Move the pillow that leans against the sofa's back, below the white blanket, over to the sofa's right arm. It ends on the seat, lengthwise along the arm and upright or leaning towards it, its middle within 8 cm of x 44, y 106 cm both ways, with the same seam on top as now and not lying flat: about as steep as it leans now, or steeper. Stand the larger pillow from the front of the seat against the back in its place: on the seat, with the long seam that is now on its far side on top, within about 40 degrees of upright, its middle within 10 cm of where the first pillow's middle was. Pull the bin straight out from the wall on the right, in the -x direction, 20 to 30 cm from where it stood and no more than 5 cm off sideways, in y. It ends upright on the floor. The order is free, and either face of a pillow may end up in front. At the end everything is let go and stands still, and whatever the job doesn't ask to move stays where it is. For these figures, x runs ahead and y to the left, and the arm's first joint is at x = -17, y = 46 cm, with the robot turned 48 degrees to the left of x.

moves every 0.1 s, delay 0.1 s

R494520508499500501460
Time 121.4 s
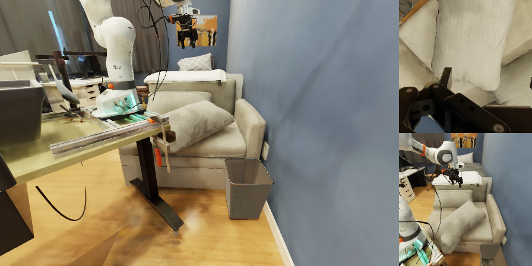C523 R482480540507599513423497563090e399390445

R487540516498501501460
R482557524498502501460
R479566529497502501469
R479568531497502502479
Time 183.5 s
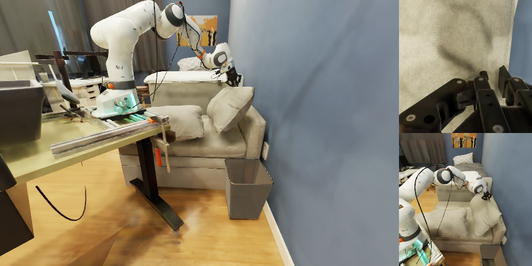C523 R577548579544589514589455509018e456449512

R519501527508508494490
R519502532508506494490
R519503534508504494490
R521505534508503493490
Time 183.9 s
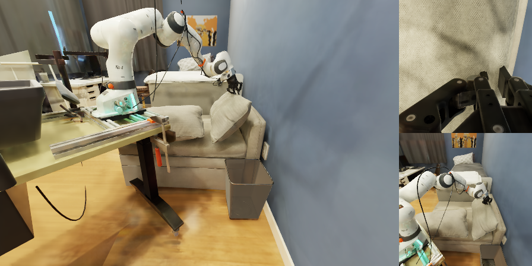C523 R579561574545589509589455500018e458458513

R519493537508501493490
R512486537507500495484
R506480539507499496485
R503477540507498497485
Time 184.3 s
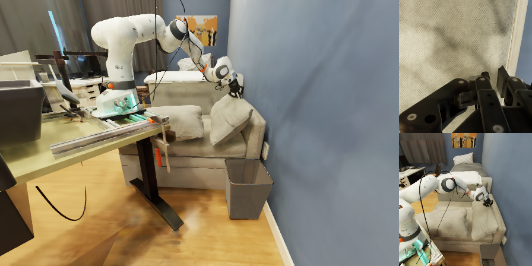C523 R583567573548587508588452497015e460466513

R501475540507498497490
R501475540507498497490
R501475538506498497490
R501475533506499497490
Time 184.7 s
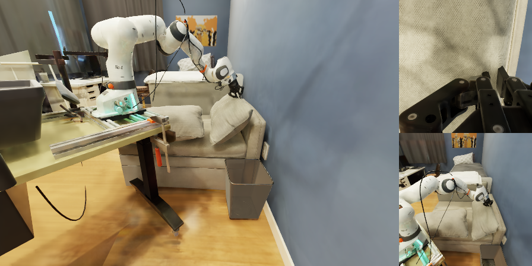C523 R583567575548587510587452497014e460468513

R503476525505499498490
R506479514503500498490
R508484503
R508490496
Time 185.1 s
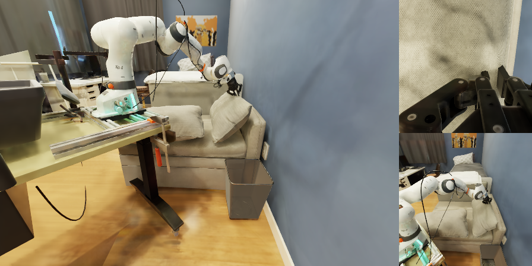C523 R582563584550585515587450496016e459469514

R505496493
R502499494
R499500496
R498500499
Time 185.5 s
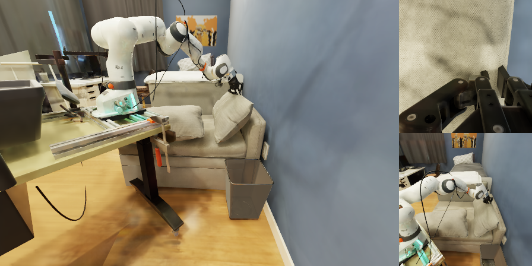C523 R584561583551585515586449495016e460469513

R497500500
R497500500
R497500500
R497500500
R497500500
R497500500
R498500500
R498500500
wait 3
R501508497
R503515497
R504522496
R506530495
R507535495
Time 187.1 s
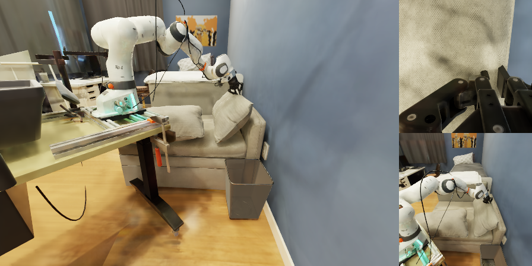C523 R584561583550585515586450495016e460469513

R507539495
R506541495500501500490
R503538497
R501537499
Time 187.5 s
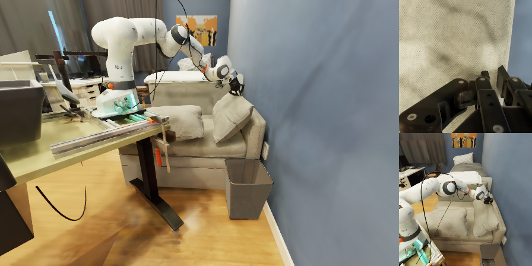C523 R586564582551585514586449495015e462473511

R499536500
R498535501
R498536501
R498536501
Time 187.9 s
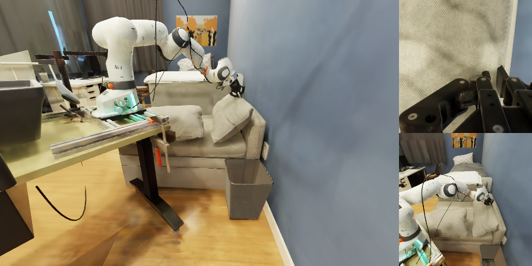C523 R587567581551585514586449495014e463476510

R497533502
R497530502
R496528502
R496526502
